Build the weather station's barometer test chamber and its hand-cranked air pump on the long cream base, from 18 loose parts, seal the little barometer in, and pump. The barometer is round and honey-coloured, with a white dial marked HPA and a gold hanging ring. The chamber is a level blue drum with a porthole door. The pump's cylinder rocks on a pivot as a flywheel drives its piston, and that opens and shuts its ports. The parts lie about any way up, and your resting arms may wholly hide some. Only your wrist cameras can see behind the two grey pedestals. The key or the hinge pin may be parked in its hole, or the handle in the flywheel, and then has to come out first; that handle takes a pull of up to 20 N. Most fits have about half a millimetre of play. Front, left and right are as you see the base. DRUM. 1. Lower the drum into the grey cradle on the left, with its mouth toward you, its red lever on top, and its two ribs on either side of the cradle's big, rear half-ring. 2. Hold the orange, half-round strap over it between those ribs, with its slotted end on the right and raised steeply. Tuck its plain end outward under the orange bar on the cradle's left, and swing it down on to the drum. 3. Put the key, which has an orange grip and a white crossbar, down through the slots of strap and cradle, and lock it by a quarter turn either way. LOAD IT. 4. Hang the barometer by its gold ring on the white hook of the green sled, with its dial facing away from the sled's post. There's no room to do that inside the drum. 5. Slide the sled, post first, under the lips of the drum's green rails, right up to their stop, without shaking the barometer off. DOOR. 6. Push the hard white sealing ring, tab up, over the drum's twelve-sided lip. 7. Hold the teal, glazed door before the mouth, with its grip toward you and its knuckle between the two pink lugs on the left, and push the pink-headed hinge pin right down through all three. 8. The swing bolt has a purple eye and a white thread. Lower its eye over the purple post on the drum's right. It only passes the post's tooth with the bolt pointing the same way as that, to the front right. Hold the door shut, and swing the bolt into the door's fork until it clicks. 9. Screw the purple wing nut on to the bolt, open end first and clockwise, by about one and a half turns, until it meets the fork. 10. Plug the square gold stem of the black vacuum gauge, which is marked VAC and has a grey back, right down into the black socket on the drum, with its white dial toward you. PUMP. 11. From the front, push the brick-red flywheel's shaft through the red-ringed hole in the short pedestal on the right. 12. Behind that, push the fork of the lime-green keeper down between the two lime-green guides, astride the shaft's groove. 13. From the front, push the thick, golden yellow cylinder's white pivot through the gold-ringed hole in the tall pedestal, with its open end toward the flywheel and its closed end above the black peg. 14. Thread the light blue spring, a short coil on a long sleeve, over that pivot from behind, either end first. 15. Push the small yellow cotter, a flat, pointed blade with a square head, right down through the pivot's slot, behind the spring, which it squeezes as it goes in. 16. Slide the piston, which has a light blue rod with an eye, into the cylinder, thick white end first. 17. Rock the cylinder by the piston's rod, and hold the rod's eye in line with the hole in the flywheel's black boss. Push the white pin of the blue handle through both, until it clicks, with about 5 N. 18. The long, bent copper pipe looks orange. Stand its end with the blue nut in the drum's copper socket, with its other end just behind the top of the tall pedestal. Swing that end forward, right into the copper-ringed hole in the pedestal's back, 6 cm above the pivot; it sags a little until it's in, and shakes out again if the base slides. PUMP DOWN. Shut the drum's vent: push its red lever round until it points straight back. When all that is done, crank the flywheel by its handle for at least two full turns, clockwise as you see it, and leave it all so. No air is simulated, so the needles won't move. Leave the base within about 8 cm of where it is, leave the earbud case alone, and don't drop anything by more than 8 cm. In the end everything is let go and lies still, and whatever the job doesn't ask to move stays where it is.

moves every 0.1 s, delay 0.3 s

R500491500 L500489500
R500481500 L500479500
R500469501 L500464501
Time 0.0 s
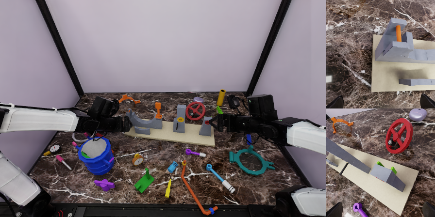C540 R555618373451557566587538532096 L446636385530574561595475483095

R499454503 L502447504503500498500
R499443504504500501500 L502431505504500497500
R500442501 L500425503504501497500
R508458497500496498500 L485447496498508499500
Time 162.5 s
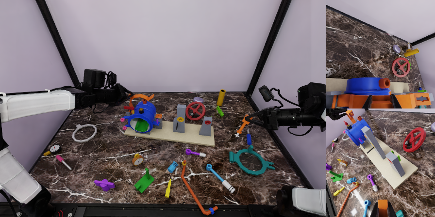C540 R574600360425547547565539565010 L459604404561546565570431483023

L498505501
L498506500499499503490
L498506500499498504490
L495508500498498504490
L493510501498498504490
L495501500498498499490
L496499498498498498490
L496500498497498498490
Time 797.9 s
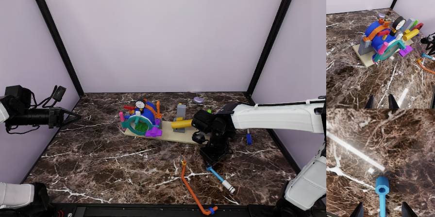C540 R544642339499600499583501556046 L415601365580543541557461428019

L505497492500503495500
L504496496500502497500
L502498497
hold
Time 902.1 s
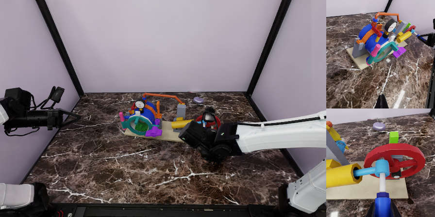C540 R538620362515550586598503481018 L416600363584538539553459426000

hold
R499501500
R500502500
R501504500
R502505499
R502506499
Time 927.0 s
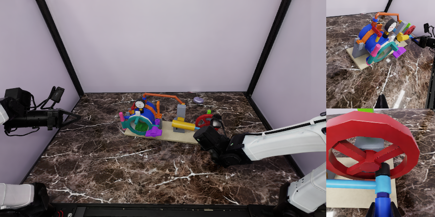C540 R549633367514550586598502482018 L416600363584538539553459426000

R495502499
R496502499
R496501499
R497501499
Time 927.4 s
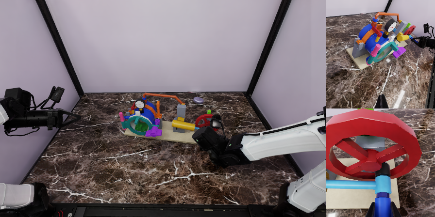C540 R548634367514550586598504481018 L416600363584538539553459426000

R497501499
R497501499
R497501499
R497501499
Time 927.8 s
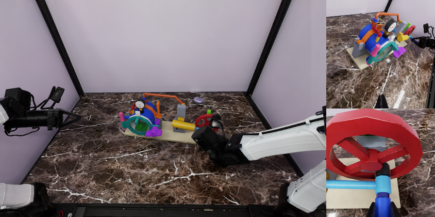C540 R548634367514550585598504481018 L416600363584538539553459426000

R497501499
R498501499
R498501499
hold
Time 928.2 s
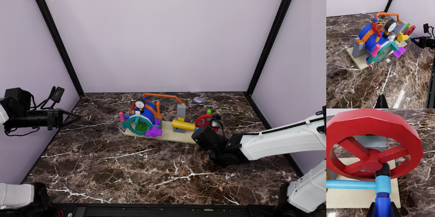C540 R548634367514550585598504481018 L416600363584538539553459426000

hold
R496501501
R493502502
R490502502
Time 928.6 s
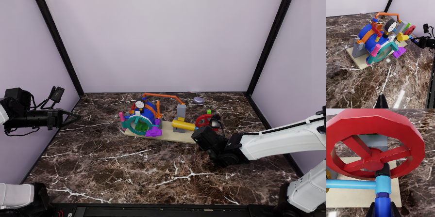C540 R547634367514551585598504482018 L416600363584538539553459426000

R491501502
R492499502501501501490
R493499502
R493498502
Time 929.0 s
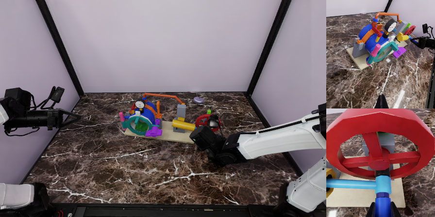C540 R545634367513551585598504483018 L416600363584538539553459426000

R493497503
R493496503
R492495503502501501490
R492493503503501501490
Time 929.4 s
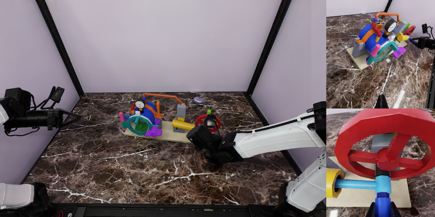C540 R543634368513551585598504483018 L416600363584538539553459426000

R492492503503501501490
R492490503503502502490
R491488503503502502490
R492487503503502502490
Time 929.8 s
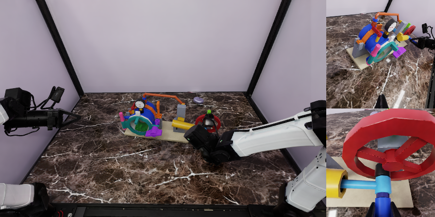C540 R541633368514551585598503482018 L416600363584538539553459426000

R493486503503501502490
R495485503504501502490
R496484503504502502490
R497482503504502502490
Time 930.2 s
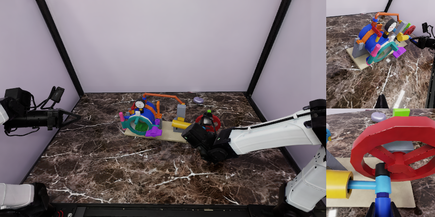C540 R540632368514552584598502482018 L416600363584538539553459426000

R498480503504502502490
R501479503505502502490
R503479503505503502490
R504477503505503503490
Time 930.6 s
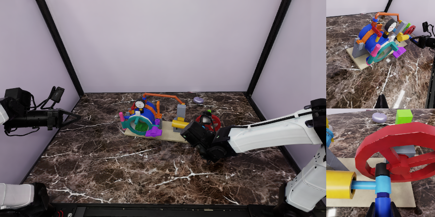C540 R539630368514553584598501482018 L416600363584538539553459426000

R505475503505503503490
R507475502506503503490
R509475502506503502490
R511477502506503501490
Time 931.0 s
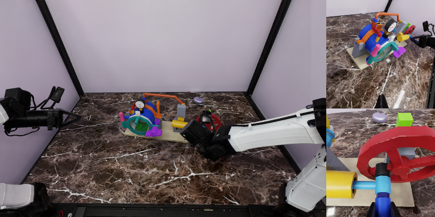C540 R539629368514554583599501483018 L416600363584538539553459426000

R514479501505503500490
R513483501504503499490
R512487501504503498490
R511490502504503498490
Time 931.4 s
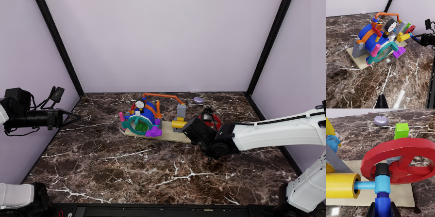C540 R539626368512553584598505483018 L416600363584538539553459426000

R510491502504503498490
R510491502504503498490
R510491502504503498490
R510492502504503498490
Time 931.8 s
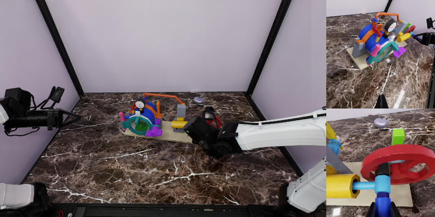C540 R539624368511553584598505483018 L416600363584538539553459426000

R509494502503503498490
R506497501502502498490
R503500501
R502500501
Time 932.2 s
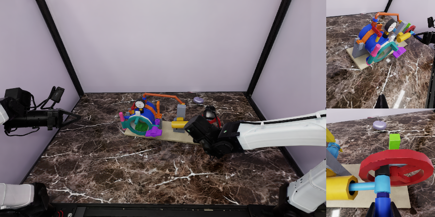C540 R541622368513551585598505482018 L416600363584538539553459426000

R502500501
R502500501
R502500501
R502501501
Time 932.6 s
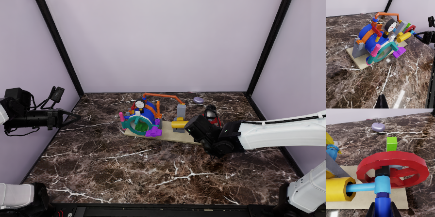C540 R541622368514551585598504482018 L416600363584538539553459426000

hold
hold
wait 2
R504500500
R507499499
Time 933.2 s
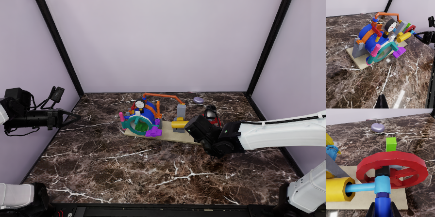C540 R541622368514550585598503482018 L416600363584538539553459426000

R510498499
R510499499
R509500499
R507501499
R506502499
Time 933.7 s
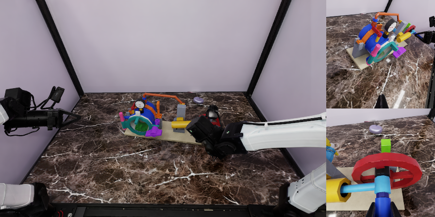C540 R544621367516549586598503481018 L416600363584538539553459426000

R505503499498499501490
R503503499498498502490
R502502499498498503490
R501502499498498503490
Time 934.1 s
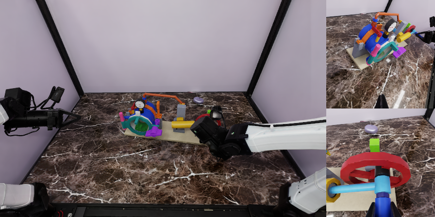C540 R549623367518549585598500479018 L416600363584538539553459426000

R500501499499498504490
R501503499499498504490
R502504499499498504490
R502505499499498503490
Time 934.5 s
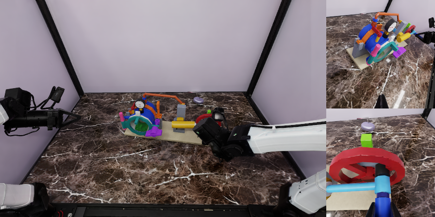C540 R550624366518550585598500480018 L416600363584538539553459426000

R502506499499498503490
R501507499
R501509499
R501509499
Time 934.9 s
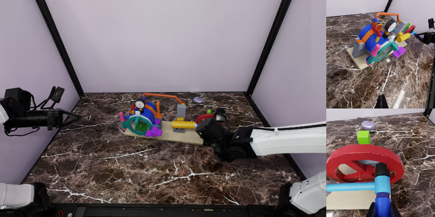C540 R551626366515550585598502481018 L416600363584538539553459426000

R500510499
R499512499497499501490
R497513498497498501490
R496515499497498501490
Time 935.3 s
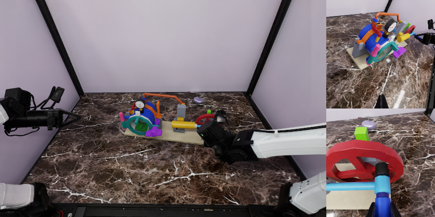C540 R551627366515549586598503481018 L416600363584538539553459426000

R495516499497498501490
R493516499497498500490
R492515499497498501490
R490514500497498501490
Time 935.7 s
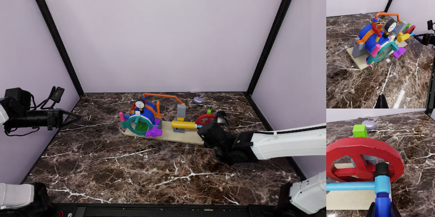C540 R551628366514549586598504481018 L416600363584538539553459426000

R489513500498498502490
R490511500498498502490
R491508500498498502490
R493506499498499502490
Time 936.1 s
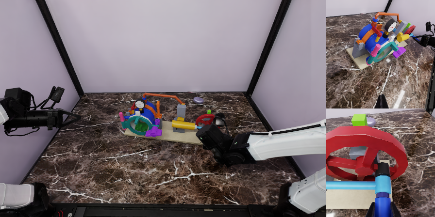C540 R550631366515549586598502482018 L416600363584538539553459426000

R493505499498499503490
R493505499498499502490
R493505499498499502490
R493505499498499502490
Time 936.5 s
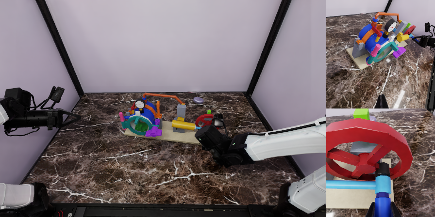C540 R550632366515549586598502482018 L416600363584538539553459426000

R495504499
R496502499
R497502499
R497502499
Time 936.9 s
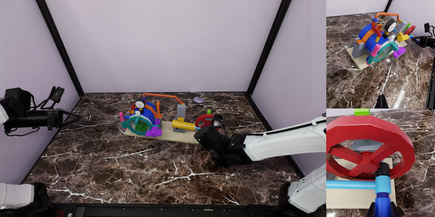C540 R549633367514549586598504481018 L416600363584538539553459426000

R497502499
R497502499
R497501499
R498501499
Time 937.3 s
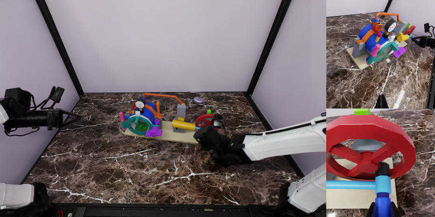C540 R549633367515550585598504481018 L416600363584538539553459426000

R498501499
R498501499
hold
hold
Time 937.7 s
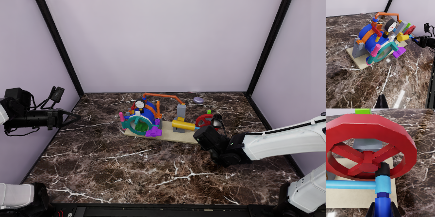C540 R549633366514550585598504482018 L416600363584538539553459426000

hold
R497502500
R493503501
R491504502
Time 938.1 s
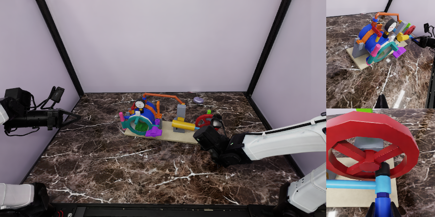C540 R549633366514551585598504482018 L416600363584538539553459426000

R491504503501500501490
R492502502
R492501502
R491500503
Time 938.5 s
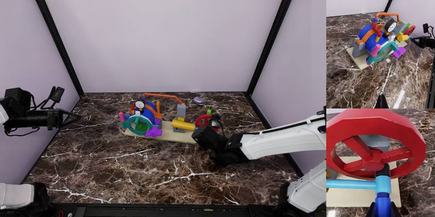C540 R547634367513551585598503483018 L416600363584538539553459426000

R491499503
R491498503
R492497503
R492496503
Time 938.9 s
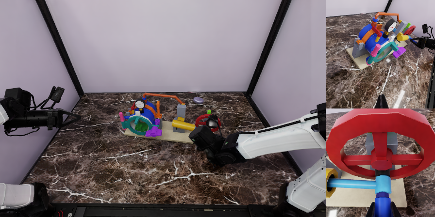C540 R544634367513551585598504483018 L416600363584538539553459426000

R491495503502501501490
R491493503503501502490
R490492504503501502490
R490490504503501502490
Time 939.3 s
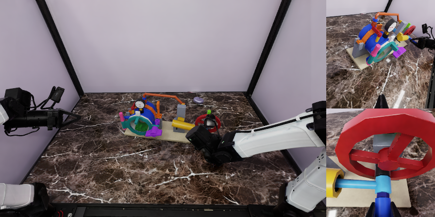C540 R543634368514552585598503482018 L416600363584538539553459426000

R489488504503501502490
R490487504503501503490
R491486504504501503490
R492484504504501503490
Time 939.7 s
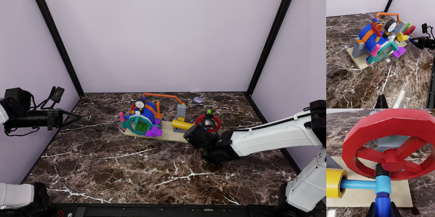C540 R541633368514552584598502482018 L416600363584538539553459426000

R492482504504501503490
R493481503505502503490
R495480503505502503490
R498480504505502503490
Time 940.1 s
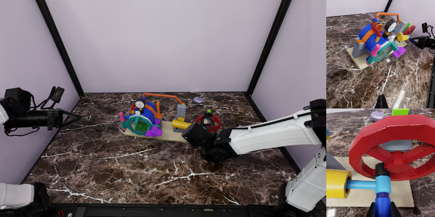C540 R540632368514553584598501482018 L416600363584538539553459426000

R500479504505502502490
R501477504506503503490
R502475504506503503490
R502474503506502503490
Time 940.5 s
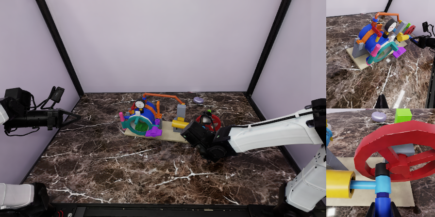C540 R540631368515553583598501482018 L416600363584538539553459426000

R503474503505502504490
R504476503506502503490
R505478504506503502490
R505482503506503501490
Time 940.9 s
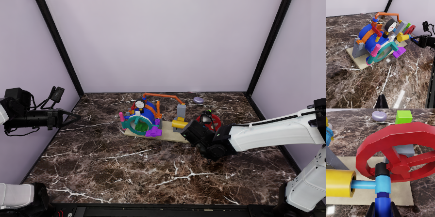C540 R539629368513555583599501483018 L416600363584538539553459426000

R506484503506503500490
R505484503506503500490
R506484503506503500490
R506485503505503500490
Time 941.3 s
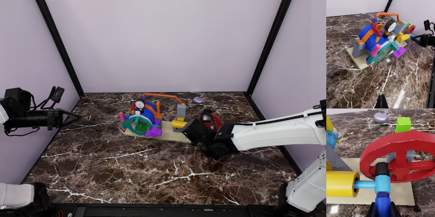C540 R539628368512555583599503484018 L416600363584538539553459426000

R506488503505503499490
R505492503504503498490
R503497502502502498490
hold
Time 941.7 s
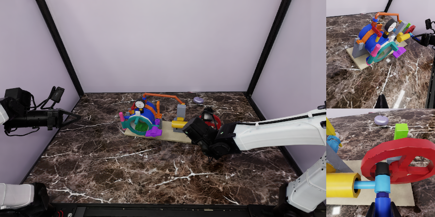C540 R539625368512552584598505483018 L416600363584538539553459426000

R499503501
R498503501
R498503501
R498503501
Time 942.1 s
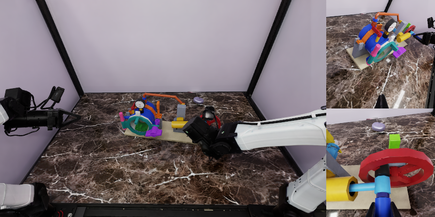C540 R540623368514550585598503481018 L416600363584538539553459426000

R498503501
R498503501
R499502501
hold
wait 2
